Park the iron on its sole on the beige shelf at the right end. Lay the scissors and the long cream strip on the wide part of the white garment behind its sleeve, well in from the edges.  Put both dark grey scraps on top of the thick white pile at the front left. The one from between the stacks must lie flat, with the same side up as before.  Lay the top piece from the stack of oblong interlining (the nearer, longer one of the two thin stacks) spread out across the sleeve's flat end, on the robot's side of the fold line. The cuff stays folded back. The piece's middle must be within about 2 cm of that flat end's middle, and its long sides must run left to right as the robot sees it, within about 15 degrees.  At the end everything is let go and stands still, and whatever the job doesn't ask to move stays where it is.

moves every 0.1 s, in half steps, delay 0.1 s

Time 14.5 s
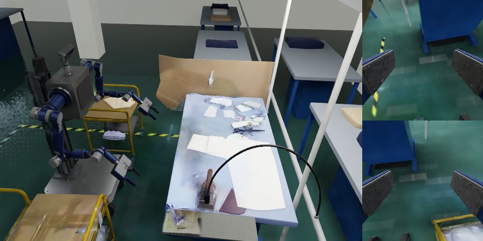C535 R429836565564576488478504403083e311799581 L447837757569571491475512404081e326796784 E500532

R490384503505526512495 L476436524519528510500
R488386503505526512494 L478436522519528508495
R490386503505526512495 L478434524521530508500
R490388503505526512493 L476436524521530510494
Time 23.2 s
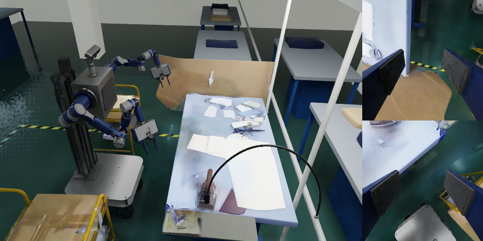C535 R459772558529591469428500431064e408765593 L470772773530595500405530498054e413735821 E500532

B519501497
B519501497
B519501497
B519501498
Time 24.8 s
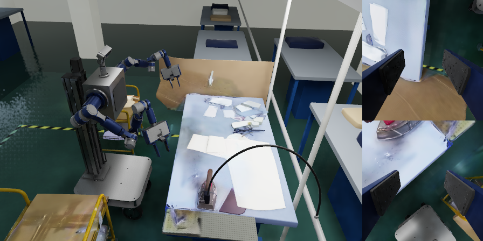C535 R476772554529591469427500432064e425765590 L492772769530595500405530500053e435735818 E500532

B519500497
B519500498
B519500498
B519500497
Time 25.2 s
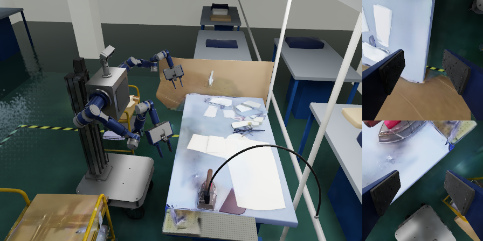C535 R480772553528591469426500432064e430765589 L497772767530595500405530501053e441735817 E500532

B519500497
B518500497
B518500497
B518500498
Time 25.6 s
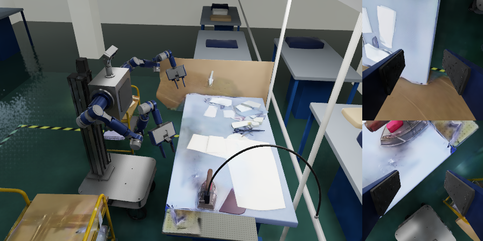C535 R484772552528591469426500433064e434765588 L502772766530595499405530501053e446735816 E500532

B519500497
B519500497
B519500497
B519500497
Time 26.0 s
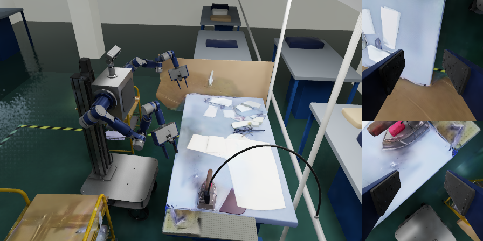C535 R488772551528591468426500433064e438765588 L507772765530595499405530502053e451735816 E500532

B519500498
B519500498
B519500497
B518500497
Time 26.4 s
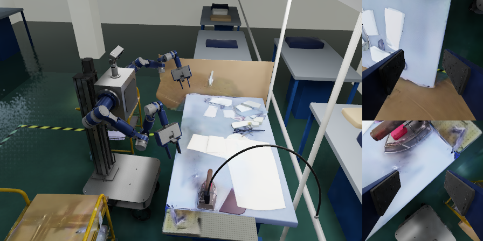C535 R493772549528591468425500434064e443765587 L513772764530595499405530502053e458735814 E500532

B518500497
B518500497
B519499497
B519499497
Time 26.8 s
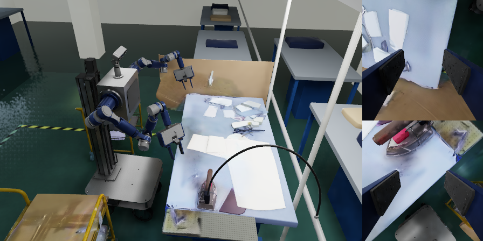C535 R497772548528591468425500434064e447765586 L518772762530595499405530503053e463735813 E500532

B519500497
B519500498
B519500498
B519500497
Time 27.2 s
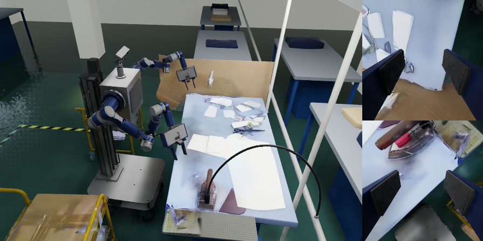C535 R501772547528591468424500434064e451765584 L524772761530595499405530503053e469735812 E500532

B519500497
B519500497
B518500497
B518500498
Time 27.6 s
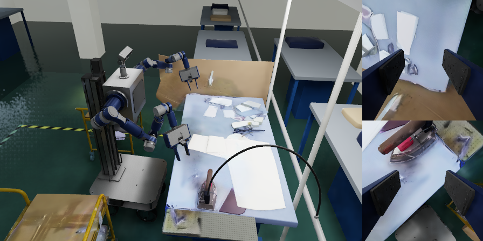C535 R505772545527591468424500435064e456765583 L529772759530595499405530504053e474735811 E500532

B518500498
B519500498
B519500497
B519500497
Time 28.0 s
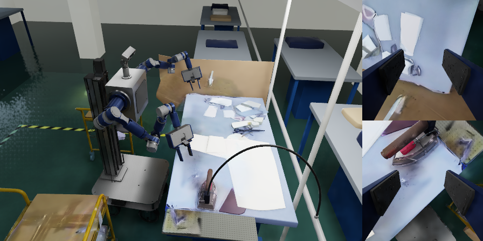C535 R509772545527591468424500435064e460765583 L533772758530595498405530504053e479735810 E500532

B519500497
B519500497
B519500497
B519500497
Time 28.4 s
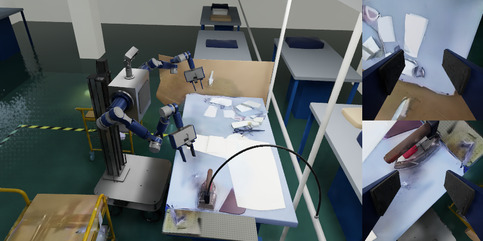C535 R514772543527591467423500436064e465765581 L540772757530595498405530505053e485735809 E500532

B519499497
B518499497
B518500497
B518500498
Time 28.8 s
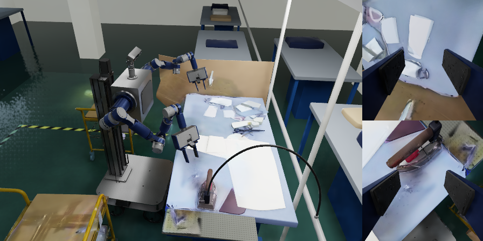C535 R518772541527591467423500436064e469765580 L545772755530595498405530505053e491735807 E500532

B519500498
B519500497
B519500497
B519500497
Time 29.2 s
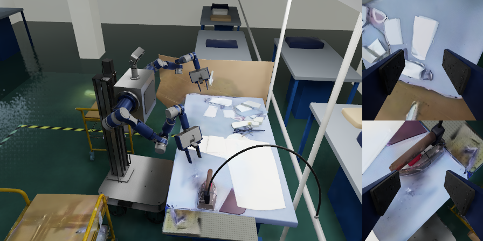C535 R522772540527591467423500436064e473765579 L550772754530595498405530506053e496735806 E500532

B519500497
B519500497
B519500497
B519500498
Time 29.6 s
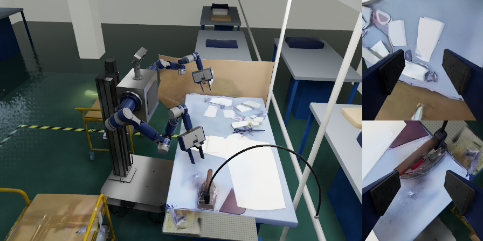C535 R526772539527591467422500437064e478765578 L555772752530595498405530506053e502735805 E500532

B519500498
B518500497
B518500497
B518500497
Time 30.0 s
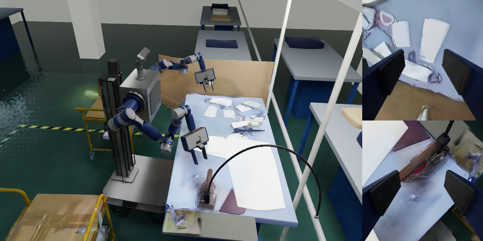C535 R530772537526591467422500437064e482765577 L561772750530595498405530507053e508735804 E500532

B519500497
B514499498
B509499499
hold
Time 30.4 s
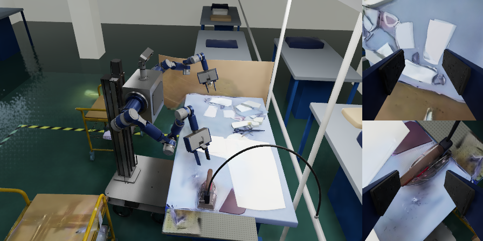C535 R534772536526591467422500438064e486765576 L565772749530595497405530507053e512735803 E500532

hold
hold
E530601
E530601
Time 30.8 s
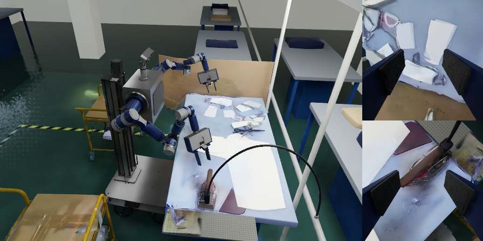C535 R534772536526591467422500438064e486765576 L566772749530595497405530507053e513735802 E501534

E512558
E501513
hold
hold
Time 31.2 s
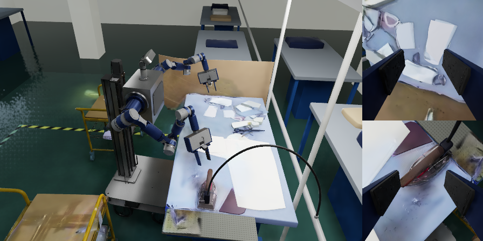C535 R534772536526591467422500438064e486765576 L566772749530595497405530507053e513735802 E506552

R500502498e502500498
R503506494504508502500e503498494
R509514487506518501500e507494487
R512520480508526501500e508494483
R513526474510532503500e510492479
R515532470513536505500e511488475
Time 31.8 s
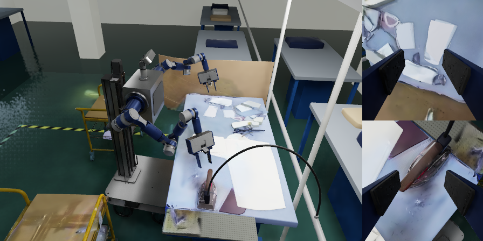C535 R536776533520593468413502451064e487764573 L566772749530595497405530507053e513735802 E506552

R515534470515540504500e513488470
R513536470514544502500e511488471
R511536471512544503500e511488471
R507536473513542505500e511486471
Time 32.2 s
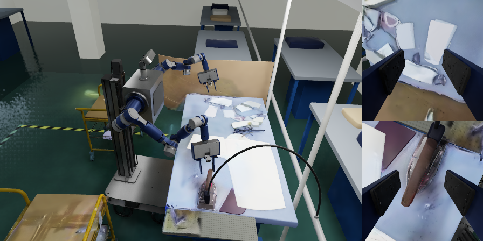C535 R539783527508596473402503481064e490761567 L566772749530595497405530507053e513735802 E506552

R505532477513540505500e509486473
R504530481510536503500e507488477
R502524486508530503500e506490481
R501518490506522503500e504492485
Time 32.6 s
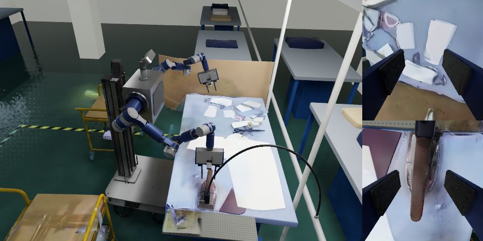C535 R540790522499598481401501510064e492759562 L566772749530595497405530507053e513735802 E506552

R501510494504512502500e501496490
R500504498e500500496
hold
hold
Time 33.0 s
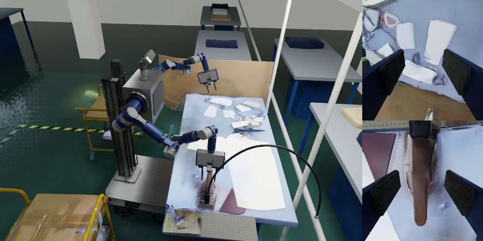C535 R540792521496598483402499518064e492758560 L566772749530595497405530507053e513735802 E506552

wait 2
R502510496
R503520492
R505524489498502498500
R503526490
R501526492
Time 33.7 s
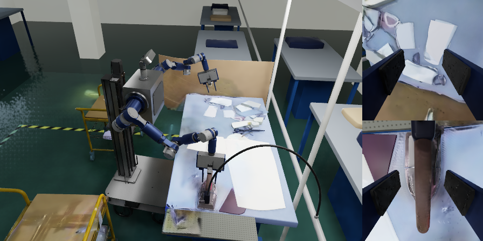C535 R541796520497598482402500518064e491759560 L566772749530595497405530507053e513735802 E506552

R499526494
R498528496
R498526496
R500524496
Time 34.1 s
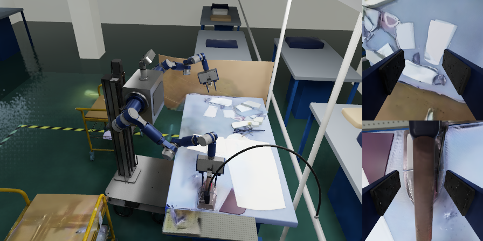C535 R541801518497598482402501519064e490762560 L566772749530595497405530507053e513735802 E506552

R500514498
R500508500
R500508498
R500508498
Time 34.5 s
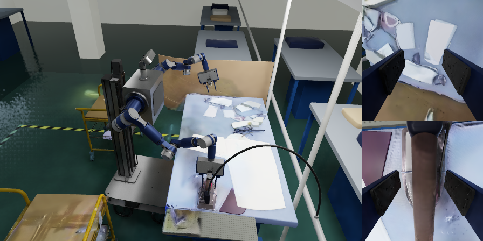C535 R541804518497598482402501519064e489763560 L566772749530595497405530507053e513735802 E506552

R500504500
R500502500500500500460
R500502500500500500460
R500500500500500500460
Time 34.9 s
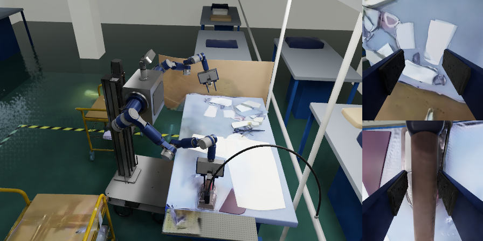C535 R540805518497598482402500519036e489764560 L566772749530595497405530507053e513735802 E506552

R500500500500500500470
R500500500500500500471
R500500500500500500471
R500486500
R500470500
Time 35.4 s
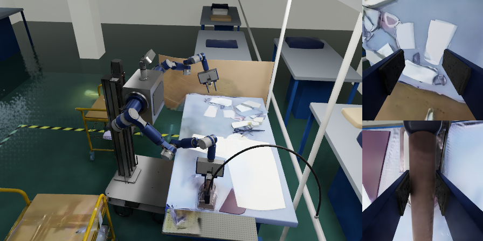C535 R540805518497598482402500519030e489763560 L566772749530595497405530507053e513735802 E506552

R500462500
R500454500
R502470498
R502490500
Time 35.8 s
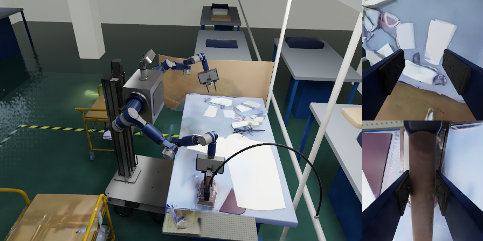C535 R540798519496599484402499519030e491760559 L566772749530595497405530507053e513735802 E506552

hold
hold
hold
hold
R501498488500488500490
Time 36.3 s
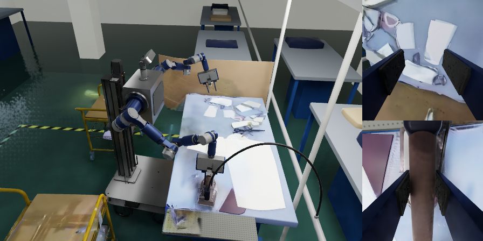C535 R540798519496599484402499519030e491760559 L566772749530595497405530507053e513735802 E506552

R503500475500476500490
R503500473500478500490
R503500473500478500490
R503500473500474500490
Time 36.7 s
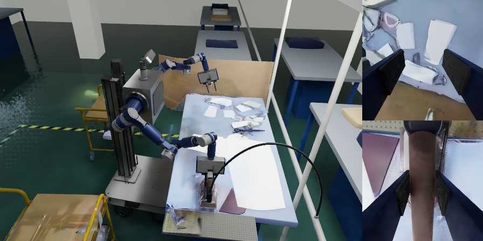C535 R540798514498599483400499504030e490761555 L566772749530595497405530507053e513735802 E506552

R503500473500478500490
R503500475500478500490
R503500473500474500490
R503500475500478500490
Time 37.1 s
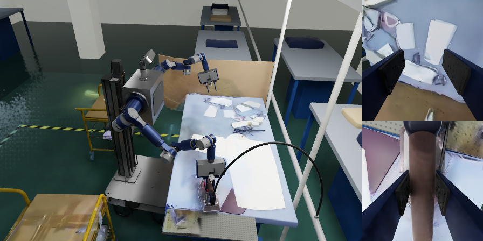C535 R541798509502599483401499485030e489761550 L566772749530595497405530507053e513735802 E506552

R503502473500478500490
R503500471500474500490
R503500475500478500490
R503500475500478500490
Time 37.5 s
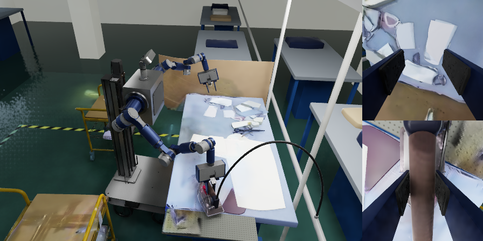C535 R541798504504599484405499470030e488761545 L566772749530595497405530507053e513735802 E506552

R503500473500474500490
R503500473500476500490
R503500473500478500490
R505500473500476500490
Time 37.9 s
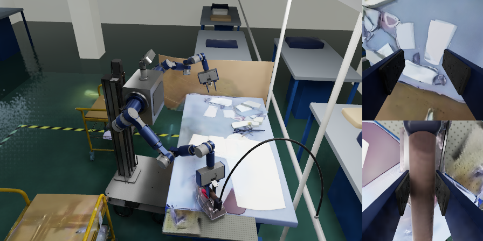C535 R542798498507599485413499451030e486761540 L566772749530595497405530507053e513735802 E506552

R503498473500476500490
R503498475500476498490
R505500473500474498490
R503500473500478500490
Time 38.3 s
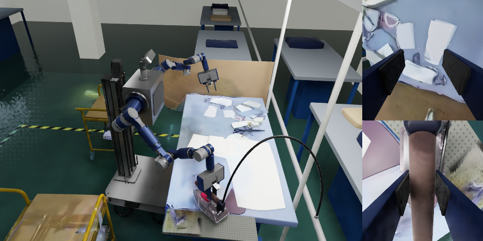C535 R543798493510599487424499435030e485760534 L566772749530595497405530507053e513735802 E506552

R503500473500478500490
R505498473500474500490
R503498475500478500490
R503498475500478500490
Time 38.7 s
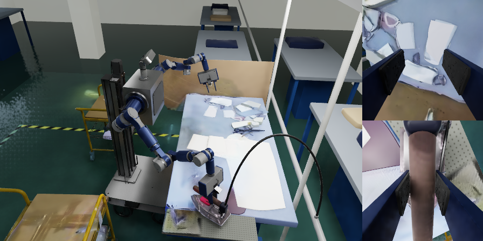C535 R544798487512599489436499423030e484758529 L566772749530595497405530507053e513735802 E506552

R503500473500474500490
R503498473500476500490
R503498473500478500490
R505498473502474498490
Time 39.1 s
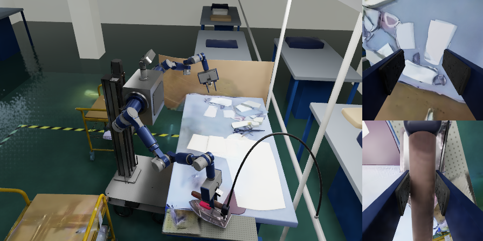C535 R544798482513599492451499413030e482755524 L566772749530595497405530507053e513735802 E506552

R505498475502476498490
R503500475500478500490
R503500473500476500490
R503498475500478500490
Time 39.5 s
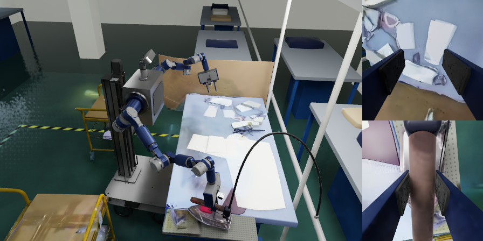C535 R545799477514599495469500405030e481750519 L566772749530595497405530507053e513735802 E506552

R505498475500476498490
R505500473500470498490
R504502479500478500490
R503512490500492500490
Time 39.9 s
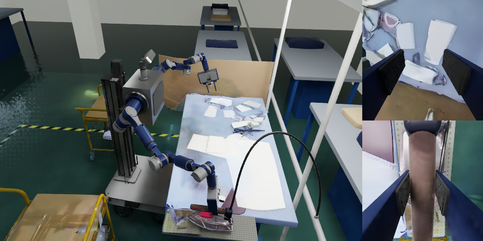C535 R545799472515599498487500401030e481746515 L566772749530595497405530507053e513735802 E506552

R502522496
R500526496
R502516498
R502508500
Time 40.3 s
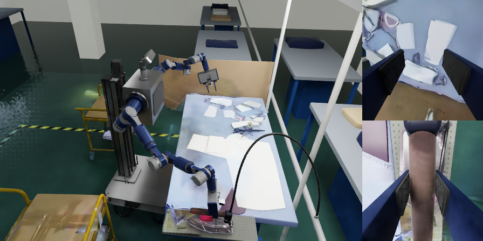C535 R545803470515599498489500401030e480745514 L566772748530595497405530507053e513735802 E506552

R502508500
R502508500
R500508502
R500508502
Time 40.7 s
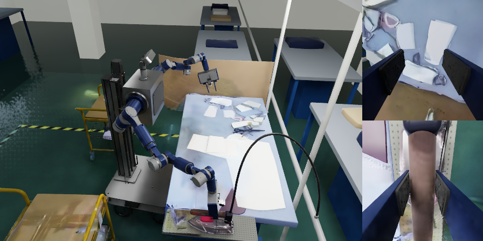C535 R546804470516599498489500401030e480746514 L566772748530595497405530508053e514735802 E506552

R500508500
R500504500502498500517
R500502500500498500517
R500502500500500500511
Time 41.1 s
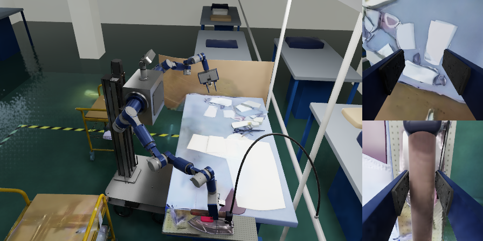C535 R546804469517599498490500401041e480746514 L566772748530595497405530508053e514735802 E506552

hold
hold
hold
R498486500
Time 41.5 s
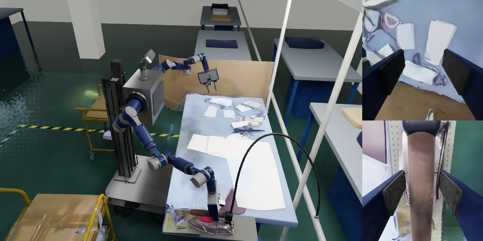C535 R546804469517599498490500400047e480745514 L566772748530595497405530508053e514735802 E506552

R498470500
R500444500
R502424500
R502420498
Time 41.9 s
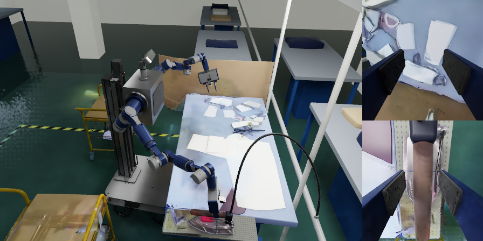C535 R546796470517598499490500400047e481742514 L566772748530595497405530508053e514735802 E506552

R500418500
R500452500
R502488500
hold
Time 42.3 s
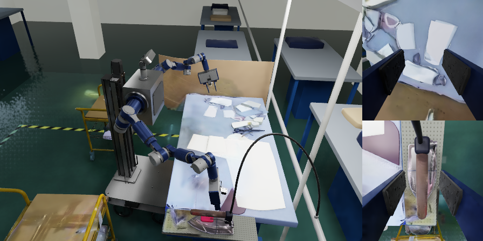C535 R547782469518598498490500400047e482733513 L566772748530595497405530508053e514735802 E506552

hold
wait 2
L504502500e502502498
L519508504498500502500e503506496
L535516508e507512489
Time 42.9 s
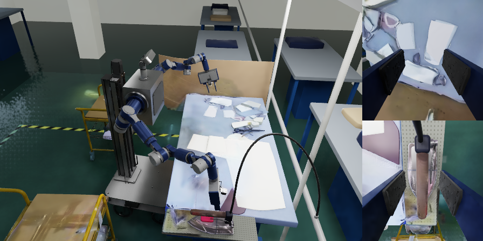C535 R547782470518598499490500400047e482733513 L567772749529596497405529508053e514736802 E506552

L550526512498500504500e512518482
L560536517499502508500e517522478
L565546522499502510500e519524474
L564558527499502510500e518528470
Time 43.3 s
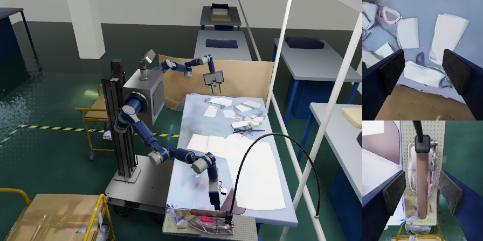C535 R547782470518598499490500400047e482733513 L578779752524597496403525509053e516740798 E506552

L558570533501502512500e516530468
L549578536502504514500e516528468
L539584538504506514500e516528466
L527586537504506516500e514526466
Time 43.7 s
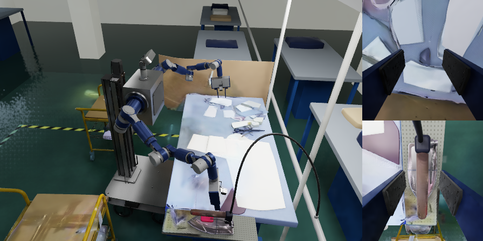C535 R547782470518598499490500400047e482733513 L589794760515599497402515512053e520746791 E506552

L514584533504508516500e514524466
L504576530504508516500e511520471
L499564524504506514500e509516475
L496548517503504510500e506512481
